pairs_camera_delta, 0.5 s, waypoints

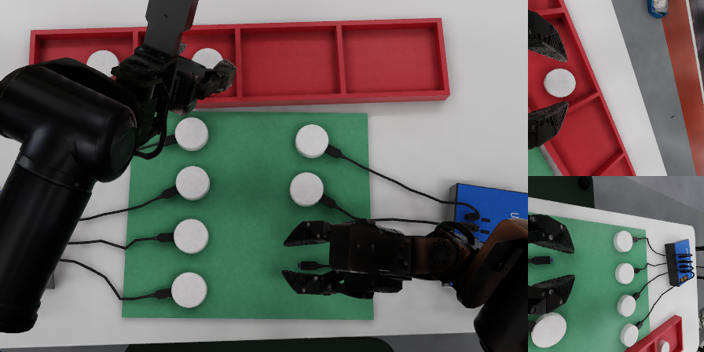R 36 114 790, -70 9 71, 8 -97 21, 33. L -90 -177 845, 22 -40 89, 93 36 -7, 60. Camera 842, 1 -21 -98

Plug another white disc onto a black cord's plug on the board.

R: position x=+43 y=+10 z=+2 rotation rx=+0.6 ry=-4.4 rz=-2.1 grip=-1 | L: position x=+1 y=-2 z=+1 rotation rx=-0.5 ry=-0.5 rz=-1.4 grip=+1
